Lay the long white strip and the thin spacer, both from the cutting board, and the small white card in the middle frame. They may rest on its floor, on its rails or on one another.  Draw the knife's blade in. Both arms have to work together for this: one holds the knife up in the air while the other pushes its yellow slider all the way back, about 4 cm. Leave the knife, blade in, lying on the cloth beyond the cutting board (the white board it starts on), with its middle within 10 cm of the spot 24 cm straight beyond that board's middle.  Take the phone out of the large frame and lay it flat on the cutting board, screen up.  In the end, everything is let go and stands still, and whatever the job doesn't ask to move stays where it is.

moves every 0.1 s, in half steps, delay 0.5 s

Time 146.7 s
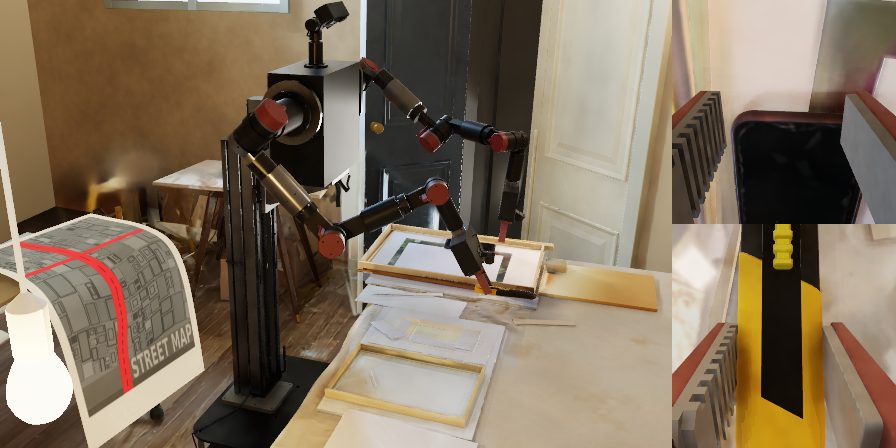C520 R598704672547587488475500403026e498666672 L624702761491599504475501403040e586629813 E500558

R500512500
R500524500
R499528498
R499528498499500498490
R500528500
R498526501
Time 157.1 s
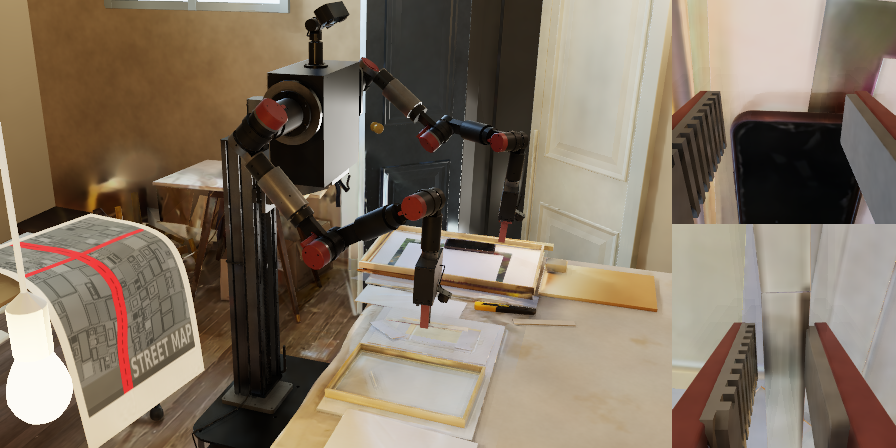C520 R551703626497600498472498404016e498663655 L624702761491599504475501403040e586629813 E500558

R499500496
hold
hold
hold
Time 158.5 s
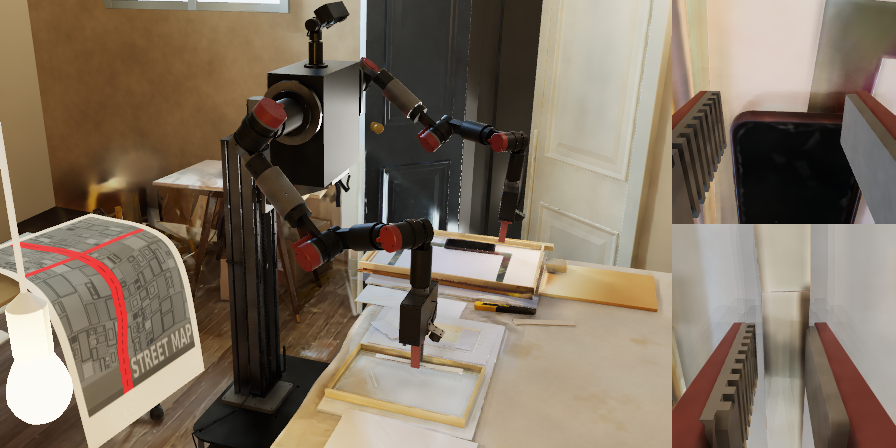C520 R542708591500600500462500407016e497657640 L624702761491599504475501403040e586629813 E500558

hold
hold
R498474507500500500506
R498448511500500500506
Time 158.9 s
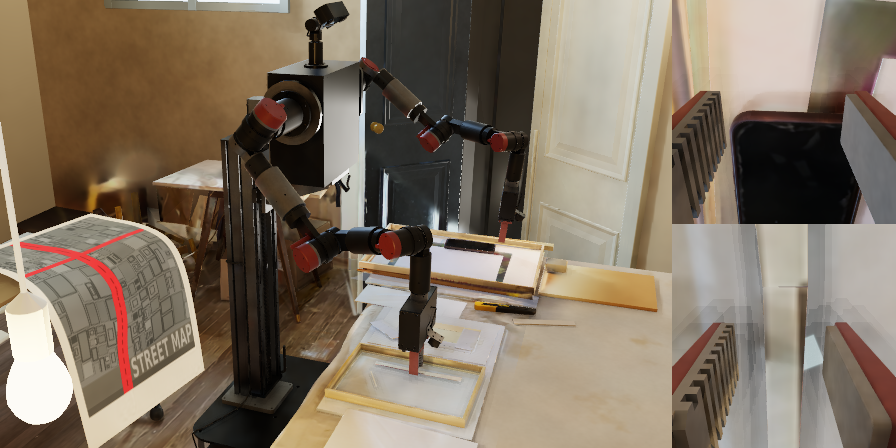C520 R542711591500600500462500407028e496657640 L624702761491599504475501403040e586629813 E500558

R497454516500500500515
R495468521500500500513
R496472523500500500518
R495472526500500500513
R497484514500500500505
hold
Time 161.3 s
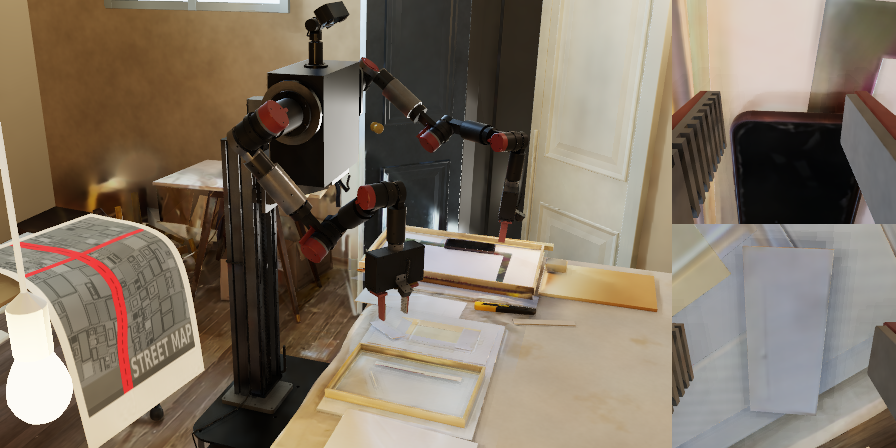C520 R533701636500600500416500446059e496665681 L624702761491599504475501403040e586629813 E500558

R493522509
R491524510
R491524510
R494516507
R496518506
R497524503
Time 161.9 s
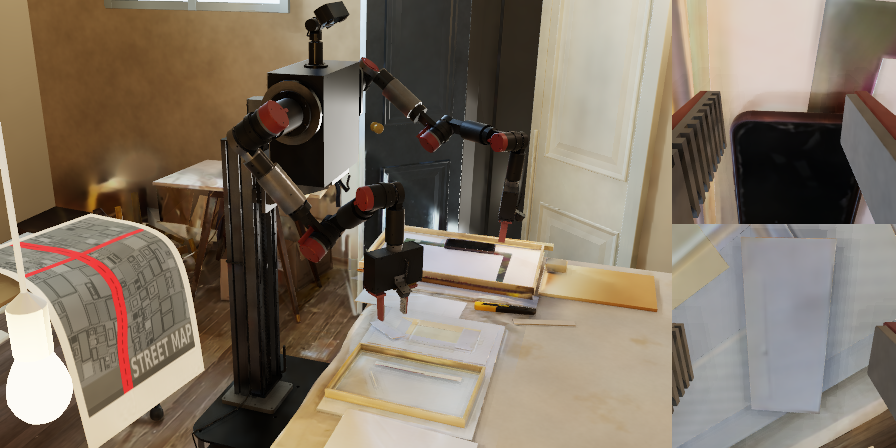C520 R532703637500600500416500446059e495665683 L624702761491599504475501403040e586629813 E500558

R497528503
R495528504
R497516503
R499510503
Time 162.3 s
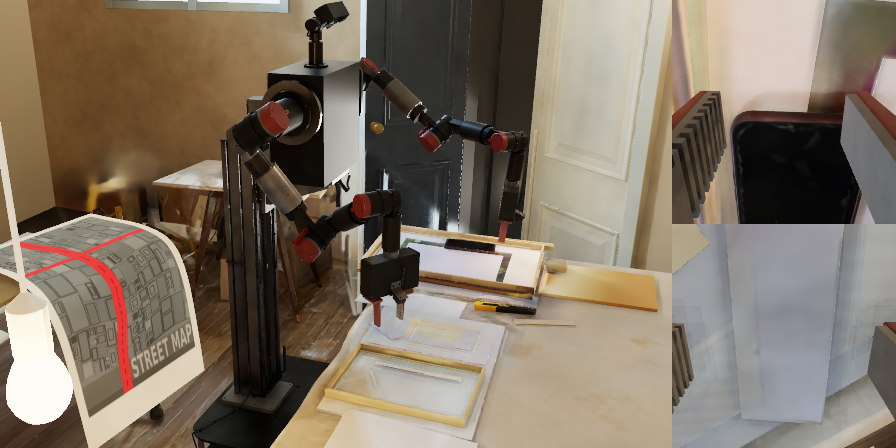C520 R531707638500600500416500446059e492667686 L624702761491599504475501403040e586629813 E500558

R500510500
R500506500498500501495
R500502500498500501495
R500500500500502500490
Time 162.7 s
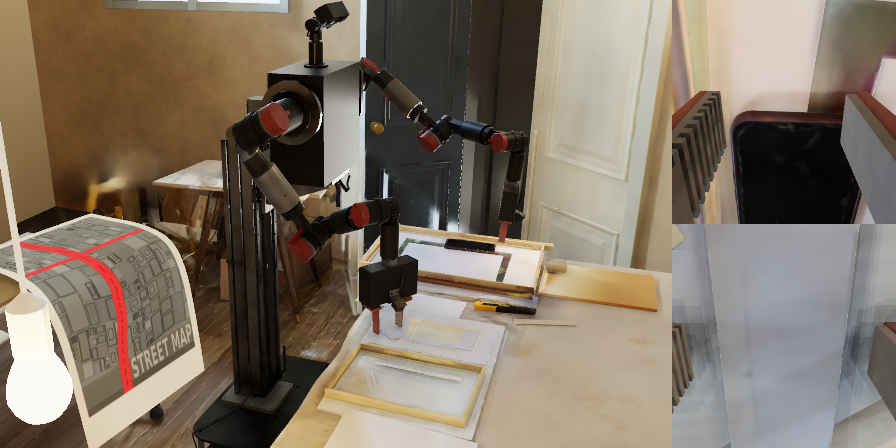C520 R530712639500600500416500447059e489668688 L624702761491599504475501403040e586629812 E500558

R500500500501502502490
R500502500501500502490
R500500500500500500490
R497500499500500500490
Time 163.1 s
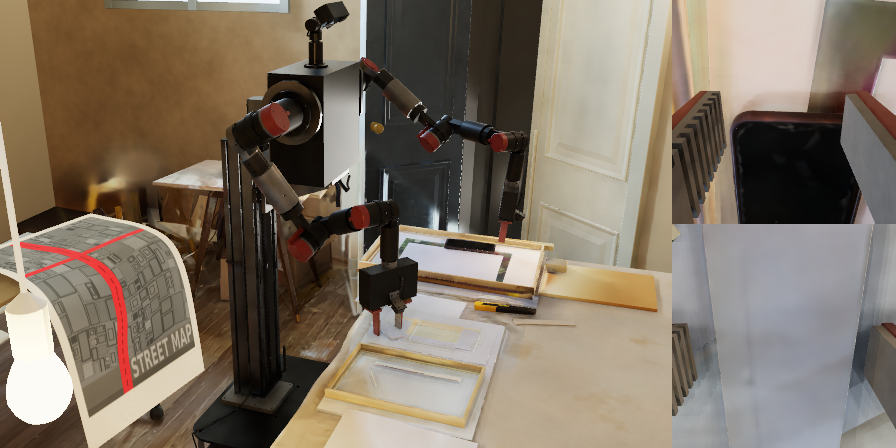C520 R530714639500600500416500446057e489668688 L624702761491599504475501403040e586629812 E500558

R497500499500500500490
R498500501500500500490
R498500501500500500495
R499500498500500500495
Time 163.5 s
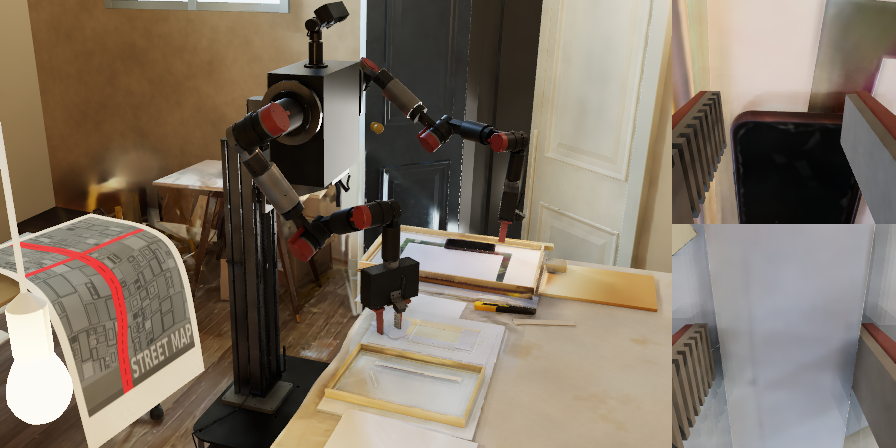C520 R531714640500600500415500447043e489668688 L624702761491599504475501403040e586629813 E500558

R500462487500500500495
R502424478500500500505
R509416454
R509422437
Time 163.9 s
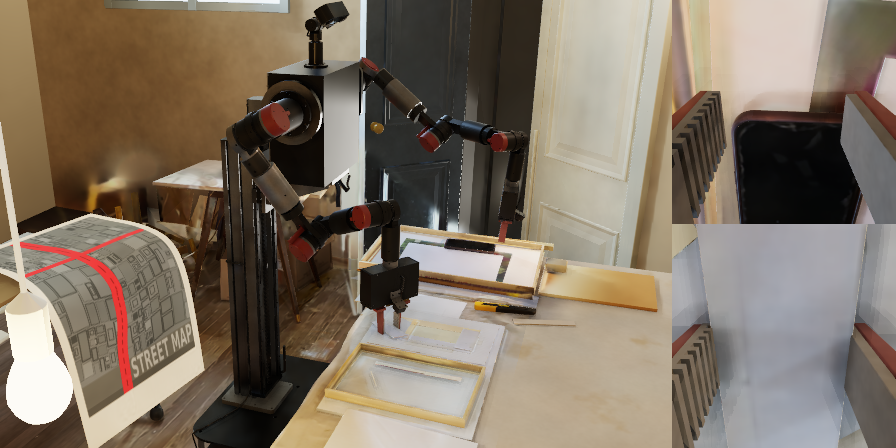C520 R531714640501600500415501447040e489668689 L624702761491599504475501403040e586629813 E500558

R505454457
R502488489
hold
hold
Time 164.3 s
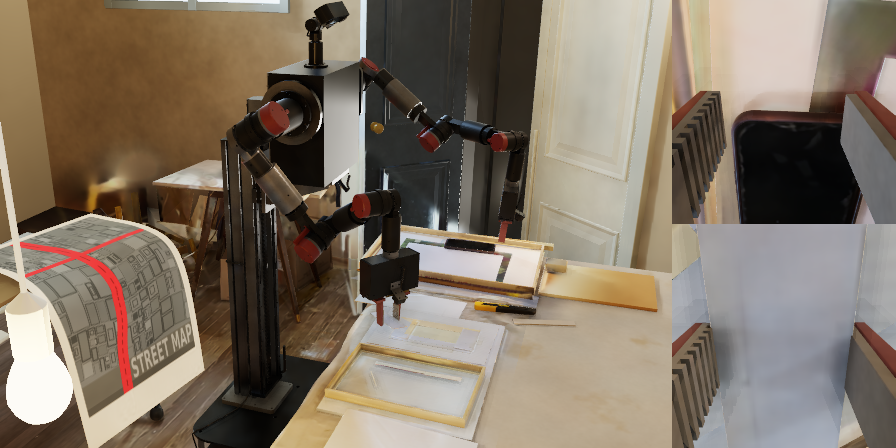C520 R530707638499600501415500447040e493667685 L624702761491599504475501403040e586629813 E500558

hold
R503502490500504500500e504498494
R506506464499514503500e511494477
R508512431498528505500e518486457
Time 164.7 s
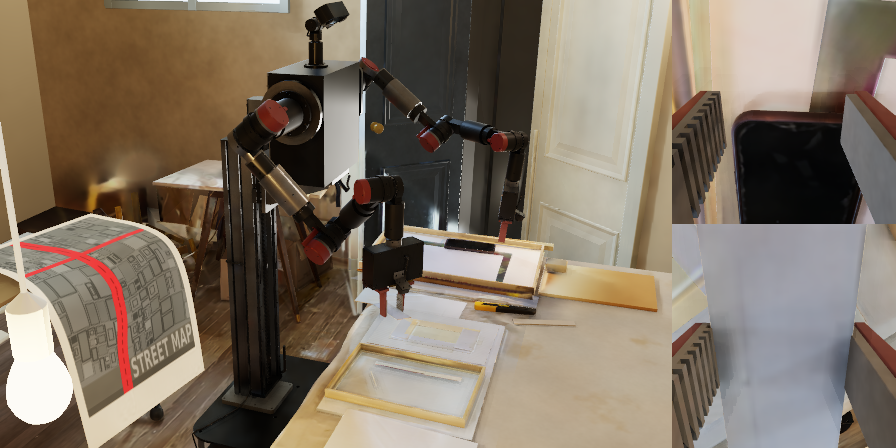C520 R531696629500600500415500448040e499664674 L624702761491599504475501403040e586629813 E500558

R508514401496542506500e523480440
R507516380495550504500e525472424
R506514374494554502500e523464419
R507512369496558501500e523456413
R510510377499556498500e520450411
R510506390500552496500e514448416
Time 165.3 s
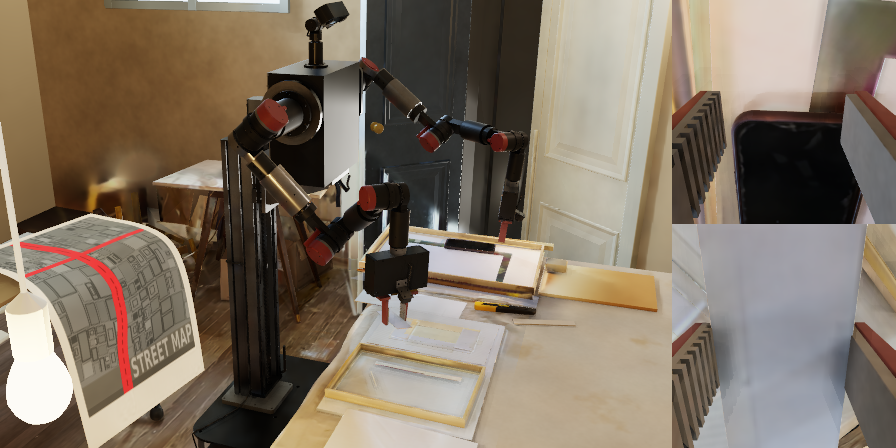C520 R532699619497600499408497461040e501662668 L624702761491599504475501403040e586629813 E500558

R512502406500544494500e507452427
R513498425499536492500e504458441
R512496446502528493500e500466455
R508498469500516496500e500478472
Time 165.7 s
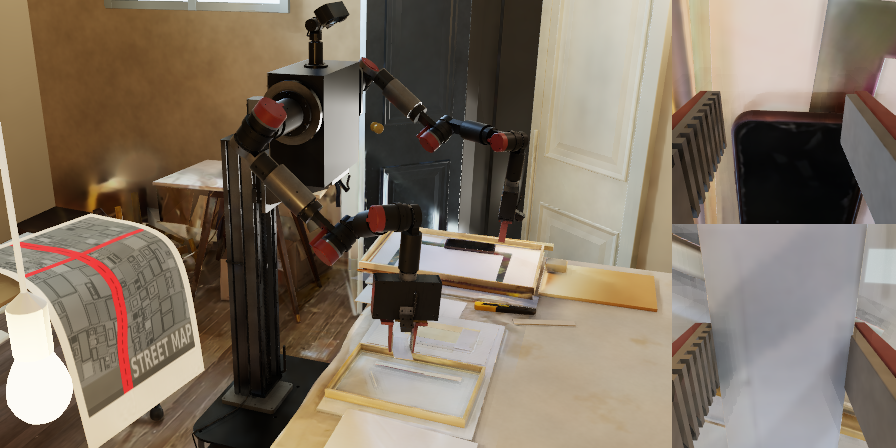C520 R534702593495600499400495502040e506654651 L624702761491599504475501403040e586629813 E500558

R502498489e499492492
hold
hold
hold
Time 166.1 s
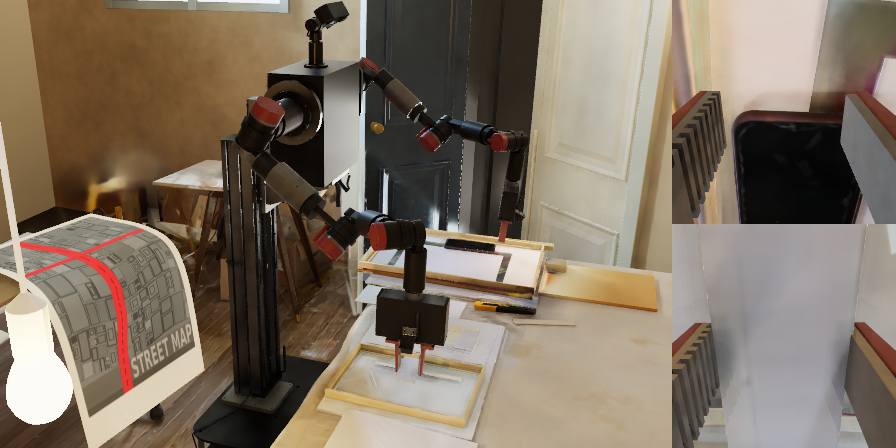C520 R536703575499600500406499533040e508645637 L624702761491599504475501403040e586629813 E500558

hold
R500512500
R499524498
R500528500
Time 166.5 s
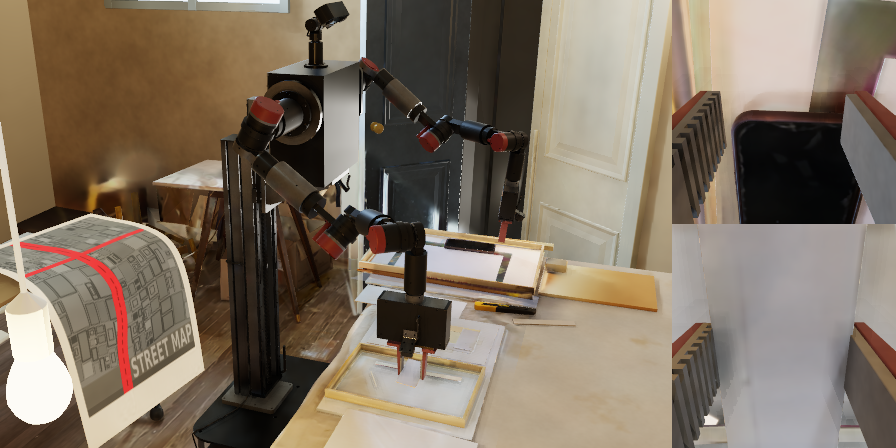C520 R537702572500600500407500537040e508643634 L624702761491599504475501403040e586629813 E500558

R500528500
R500528500
R500526500502500499500
R500514500502500499514e488504492
R499504498500502500513
R497500499500500500507
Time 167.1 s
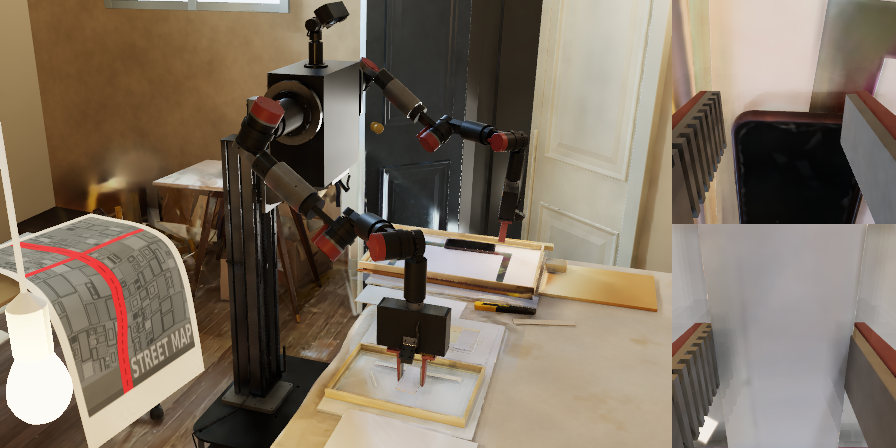C520 R537707572500600500407500537040e507644635 L624702761491599504475501403040e586629813 E500558

hold
hold
hold
R502474506500500500495
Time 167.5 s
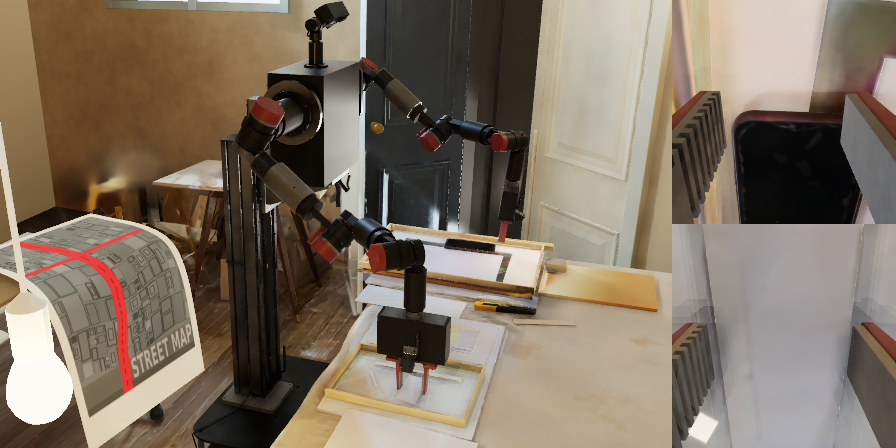C520 R537711572501600501407501538049e505645634 L624702761491599504475501403040e586629813 E500558

R503450509500500500495
R504458511500500500490
R504476516500500500490
R504480516500500500490
R504480518500500500490
R504480518500500500490
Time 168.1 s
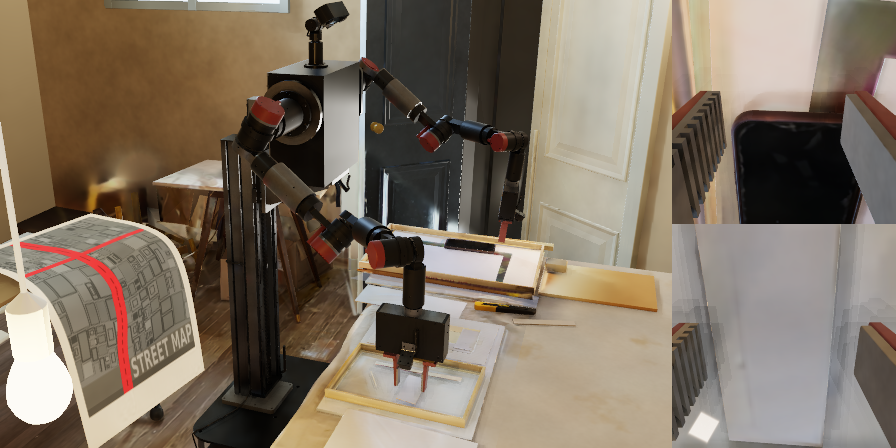C520 R537708573501600501408500538049e506645634 L624702761491599504475501403040e586629813 E500558

R503480518500500500490e498506505
R502488510500500500490e494506500
R501498502500500500490
R500500500500500500490
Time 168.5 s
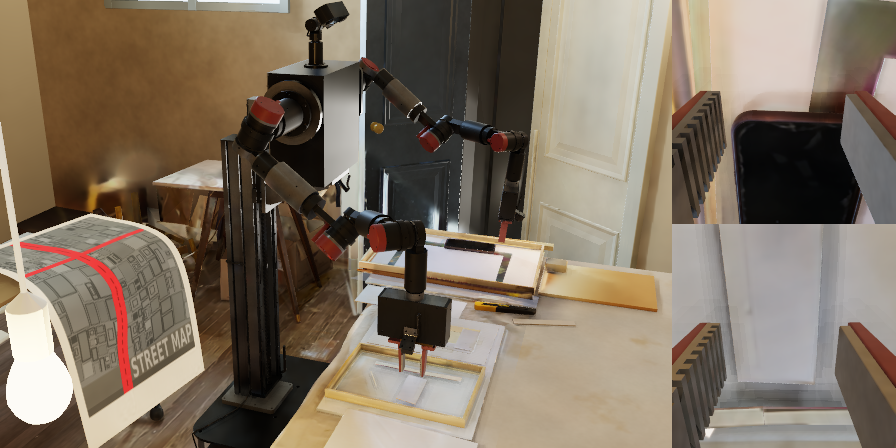C520 R537702575501600501408500539035e508644636 L624702761491599504475501403040e586629813 E500558

R500500500500500500491
R500500500500500500493
R500500500500500500494
R500500500500500500495
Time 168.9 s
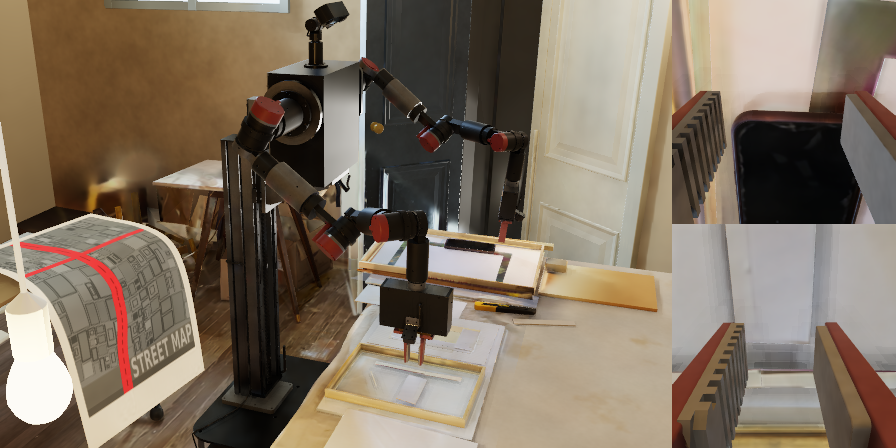C520 R539699579501600501407500538020e508645638 L624702761491599504475501403040e586629813 E500558

R500500500500500500495
hold
hold
hold
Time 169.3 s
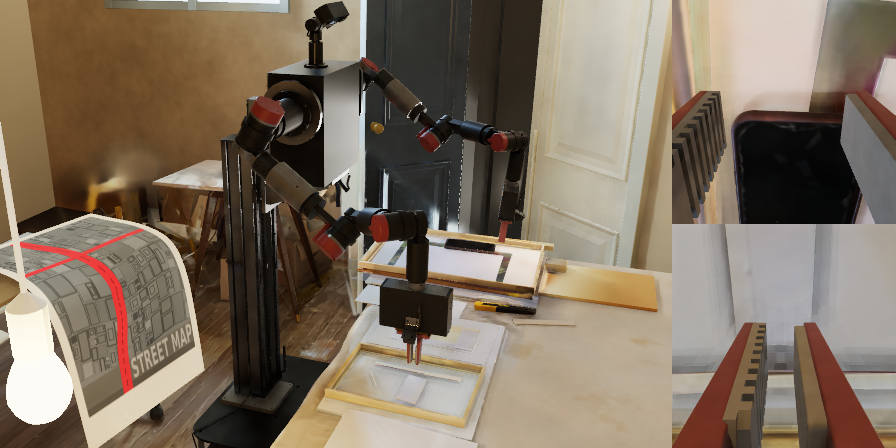C520 R539699579501600501407500538007e508645638 L624702761491599504475501403040e586629813 E500558

R505498502500498500500e501500502
R525498510497492499505e503502509
R551500524492484496500e506508521
R578500537489476493500e509512531
R598498555489470489500e510512537
R617498580489462487500e510514545
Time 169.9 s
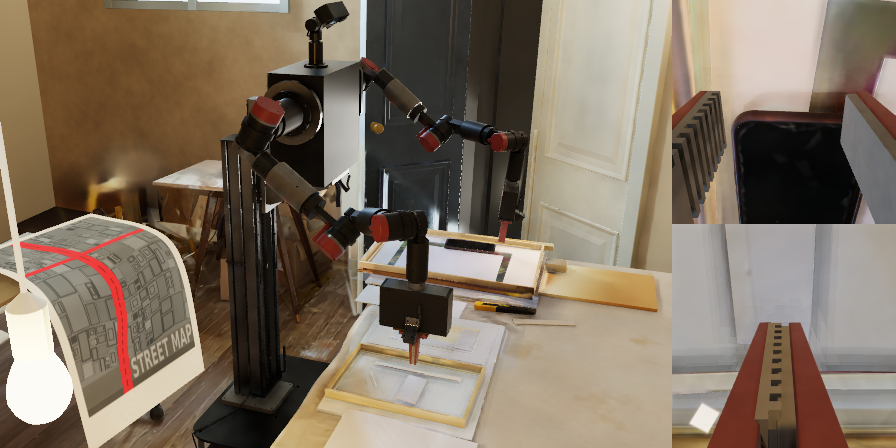C520 R539699579501600501407500538000e508645638 L624702761491599504475501403040e586629813 E500558

R632500607489456487500e511516552
R639502636490452485500e511516558
R637502666491448482500e507518564
R629502695496446482500e506516566
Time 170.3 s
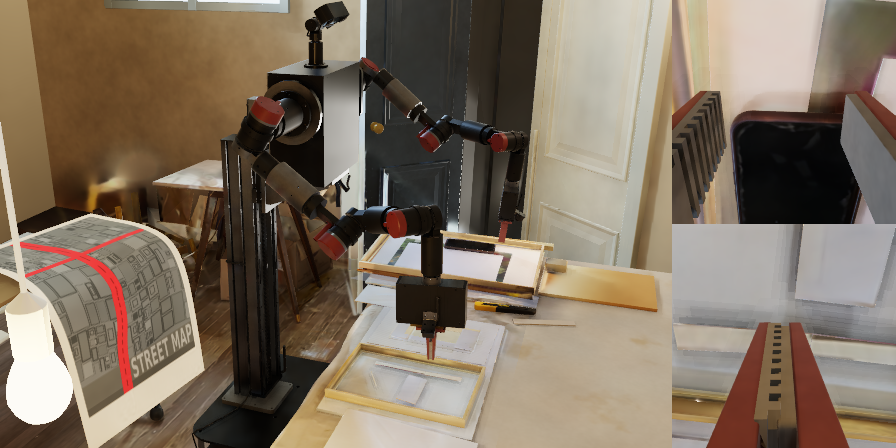C520 R551698584505600495403506525000e509647643 L624702761491599504475501403040e586629813 E500558

R614504724499444481500e504514567
R596504750502442482500e499516571
R569506769506442483500e498512569
R539504774509444484500e493512567
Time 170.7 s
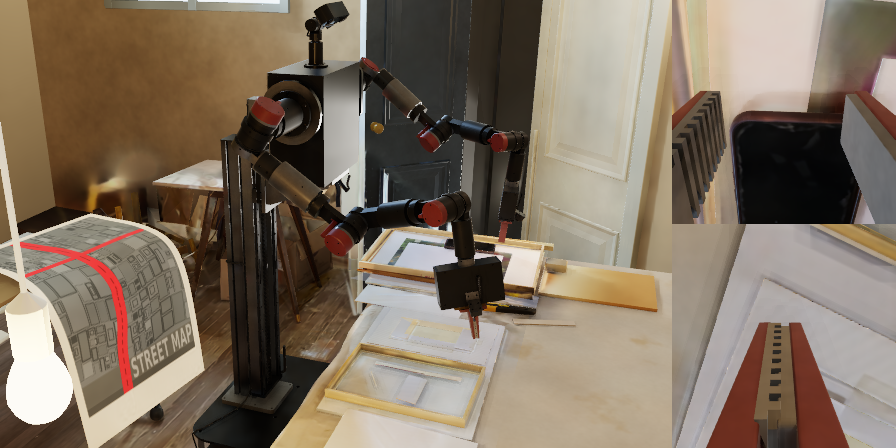C520 R579698608518598491402517491000e511650653 L624702761491599504475501403040e586629813 E500558

R509504774510446488500e492508565
R482502765514448491500e492506563
R457502757514450493500e488506560
R438500735512456493500e488504554
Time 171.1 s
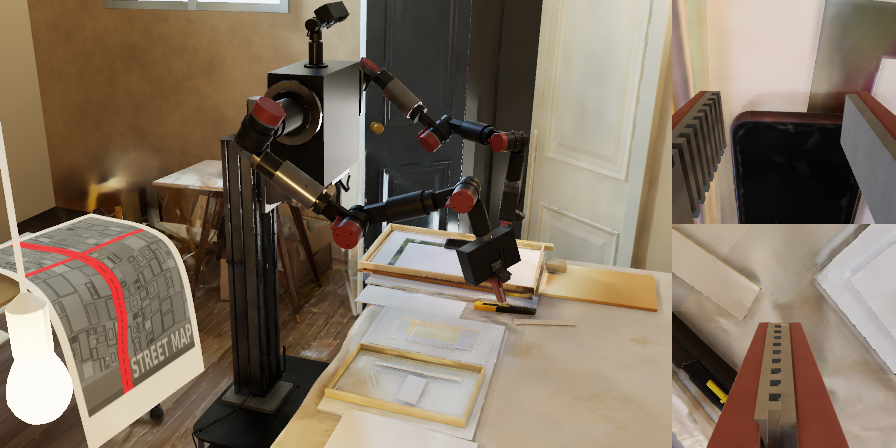C520 R602700658533594502418530452000e512653668 L624702761491599504475501403040e586629812 E500558

R427500705511460496500e487504545
R424500674512466498500e489500540
R426500645511470500500e490500536
R435500612509476501500e492498529
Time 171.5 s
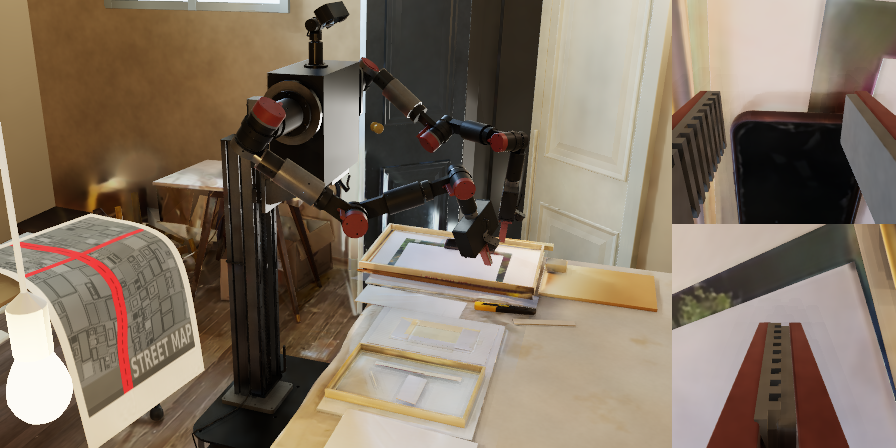C520 R603700716537590524446542427000e510655681 L624702761491599504475501403040e586629813 E500558

R451498580506484500500e494500519
R471498543502492499500e498498511
R489500517e500498504
hold
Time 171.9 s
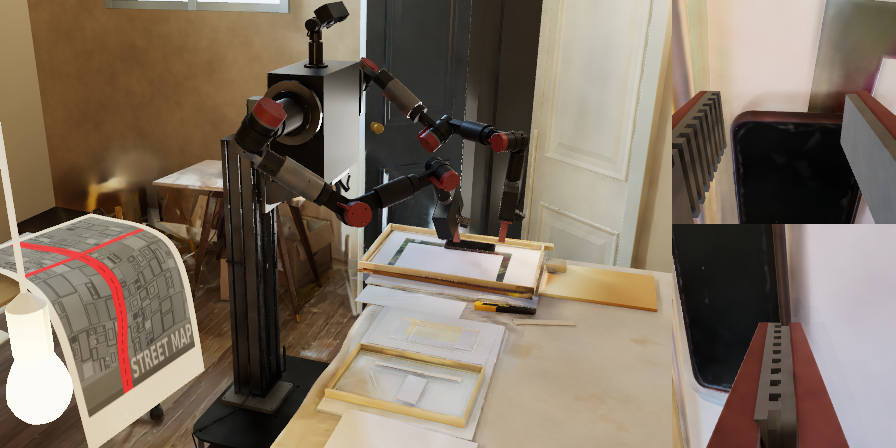C520 R588701758530586542469550419000e508656691 L624702761491599504475501403040e586629813 E500558

hold
hold
hold
R502502499 L500504500
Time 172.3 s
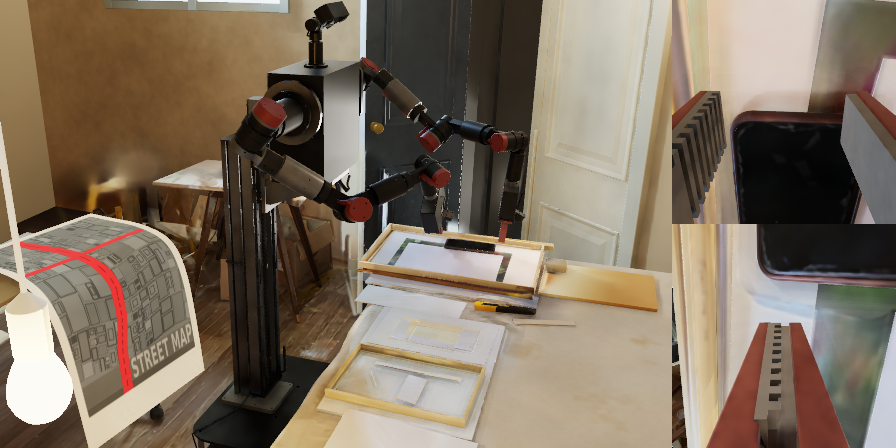C520 R580701772525584547477553418000e507656695 L624702761491599504475501403040e586629812 E500558

R502506499 L500508500
R504508500500502500500 L499508498500502500500
R504508500 L499508498
R503508501500502500500 L499508498499504498500
R503508501 L499508498
R504508499500502500500 L499508498
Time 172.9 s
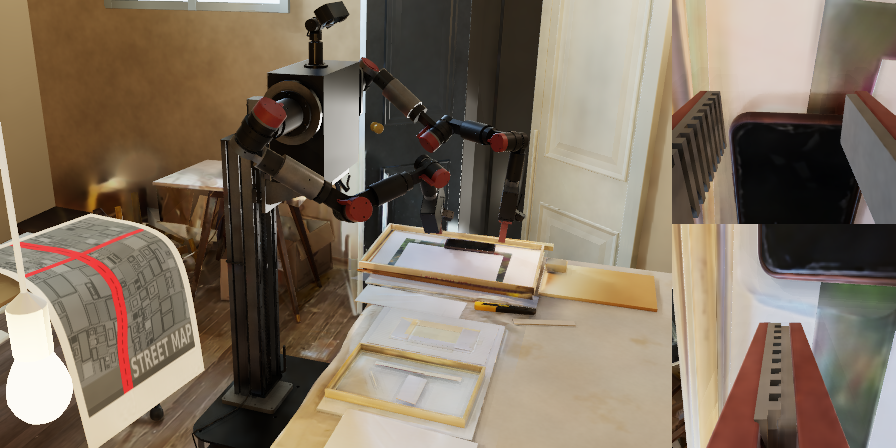C520 R580701772525584547477553418000e507656695 L624702761491599504475501403040e586629812 E500558

R504508499500504500500 L499508498500502500500
R504508500 L499508498
R502504499 L499504498
R500504500 L500506500
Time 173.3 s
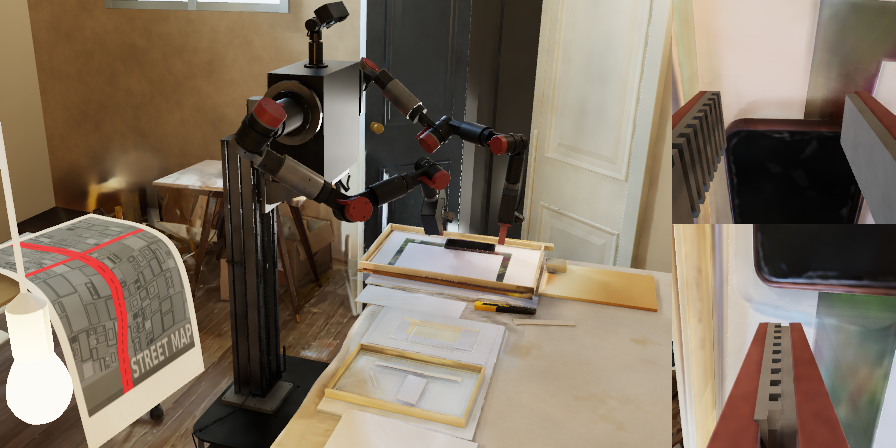C520 R581702773526584547476553419000e507656695 L624704760491600503473501404040e586629812 E500558

R500508500 L501508502
R500508500 L500508500
R500508500 L500508500
R500508500 L500508500
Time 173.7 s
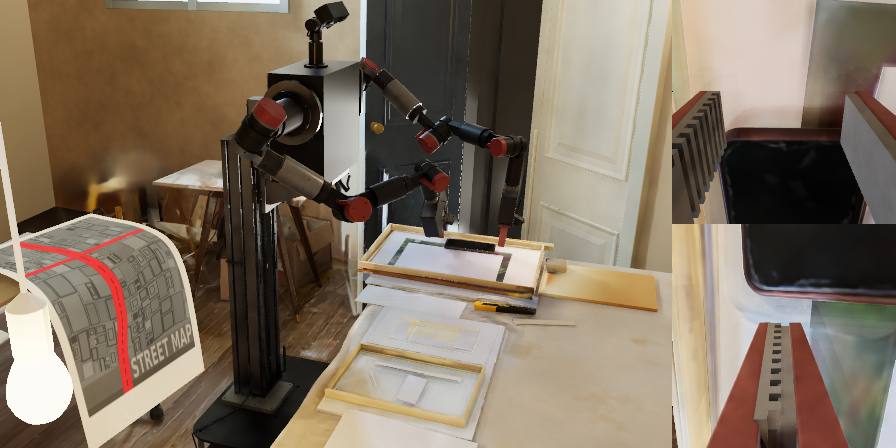C520 R581704773527584547474553419000e506656695 L624706760491600503472501404040e586630812 E500558

R500510500 L500508500
R502510499 L500508500
R500508500e505500492 L500508500
R500508500e505500490 L500508500
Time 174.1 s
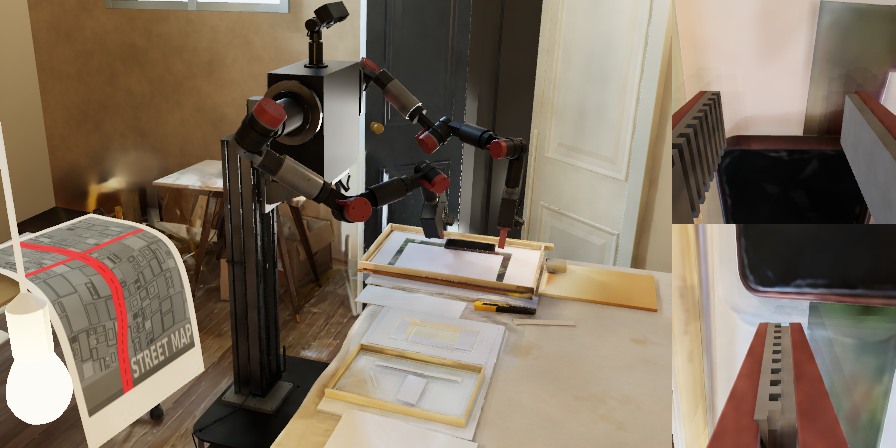C520 R581705773527584547474553419000e506656696 L624707760491600503472501404040e585630812 E500558

R500506500 L498506501
R501504497 L500504500
R502504499 L500504500
R500506500 L500504500
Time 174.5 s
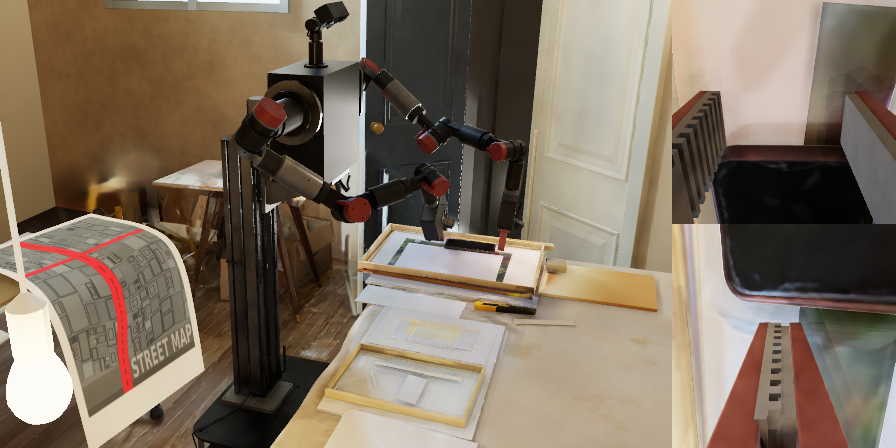C520 R581707773527584547474553419000e506656695 L624709760491600503472501404040e585630811 E500558

R500506500 L500506500
R500506500 L500506500
R500506500 L500506500
R500500500 L500500500
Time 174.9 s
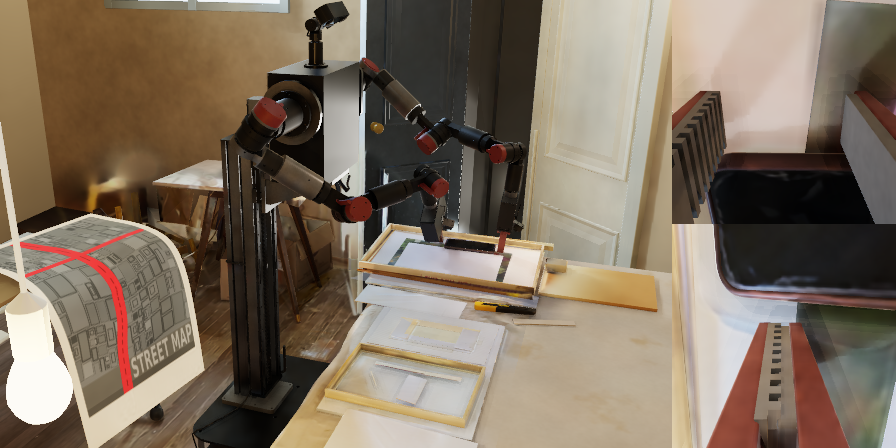C520 R581708773527584547474553419000e506656695 L624710760491600503472501404040e585631811 E500558

R500500500 L500500500
hold
hold
R507500497 L493498503
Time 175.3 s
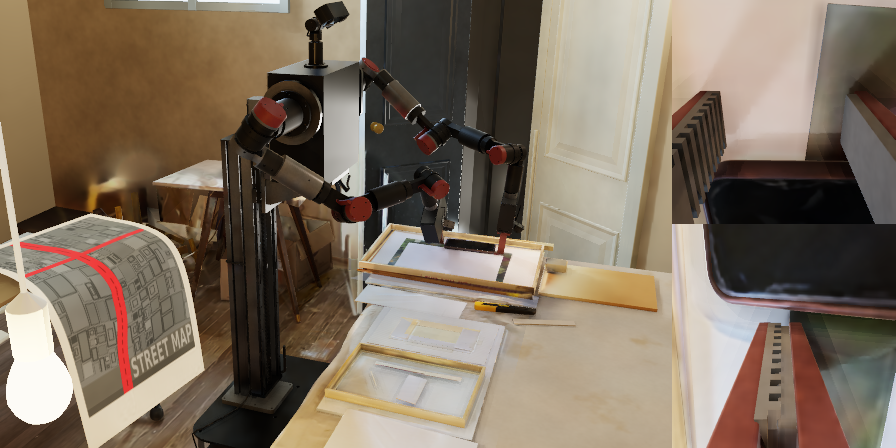C520 R581709773527584547474553419000e506656695 L624711760491600503472501404040e585631811 E500558

R517498494 L483498506
R519498493 L481500507
R517498494 L483500506
R513496495 L487496505
R513490495 L489492506
R511476496 L491478504
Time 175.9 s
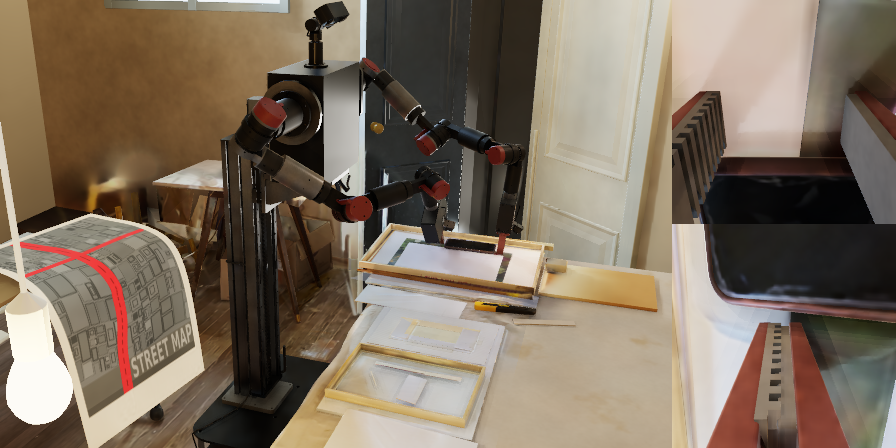C520 R582709773527584547474553420000e507656695 L623711760492600503472500404040e585632812 E500558

R509462496 L493466503
R509446496 L494450502
R509438496 L494440502
R509462495 L494464502
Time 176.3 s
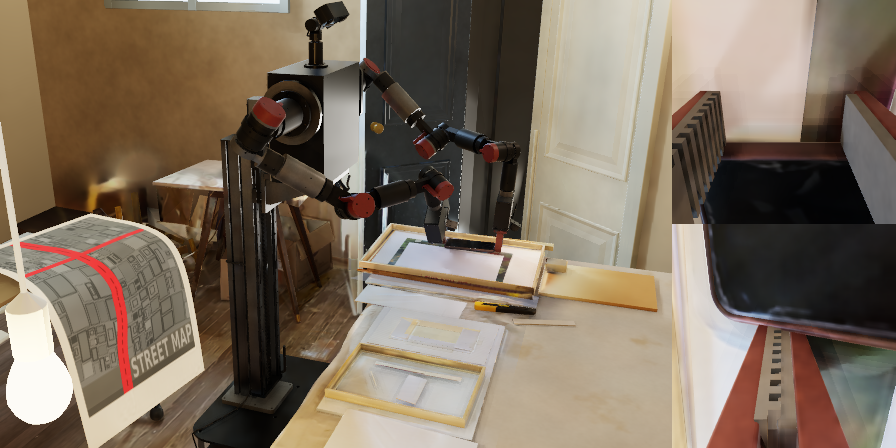C520 R583709773525584548475553419000e508654695 L622709760494600502471500404040e585635815 E500558

R509488495 L494492502
R507498497 L494502502
R507498497 L493502503
R509498495 L493502503
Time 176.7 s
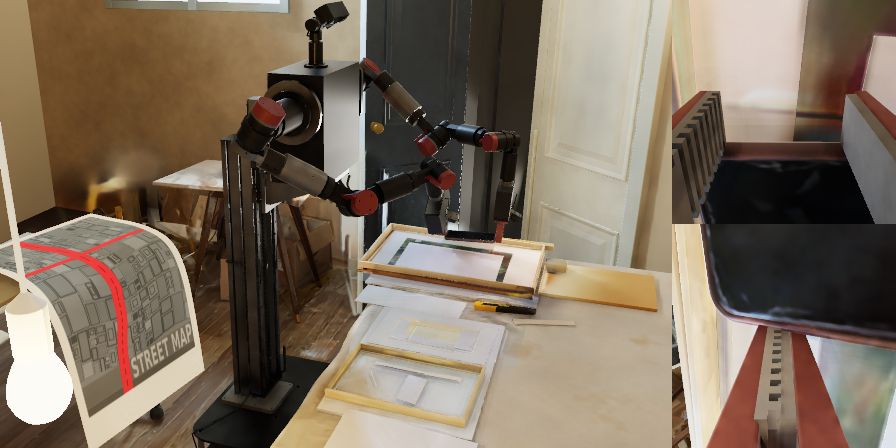C520 R583700773524585548474553419000e510652695 L622701760494600502472501404040e586634816 E500558

R509500495 L494502502
R509500495 L494502500
R507498495 L494502500
R507498497 L494502502
R509500495 L493502503
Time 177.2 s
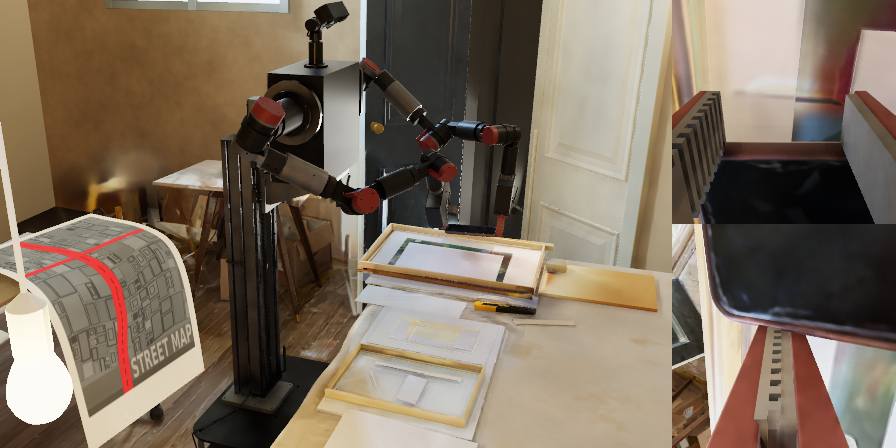C520 R583697773524584548475553419000e511651695 L622698761494600502471500404040e587633816 E500558

R509500495 L493502503
R509498496 L494502502
R509498495 L494502502
R509498495 L494502502 B500495500
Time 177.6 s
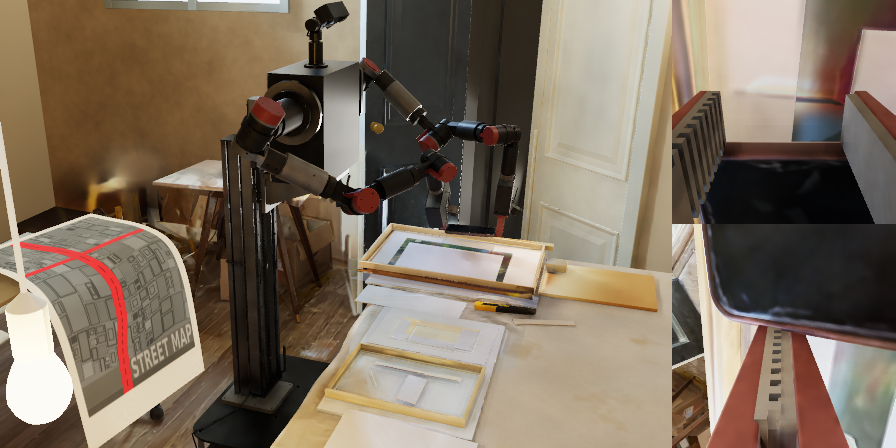C520 R583697773524585548475553419000e511651695 L622698761494600502472501404040e587632816 E500558

R509498496 L494500500 B500490500
R507500497 L492500501 B500485500
R507500495 L493502503 B500482500
R509498495 L494502502 B500481500
R509498495 L494502500 B500481500
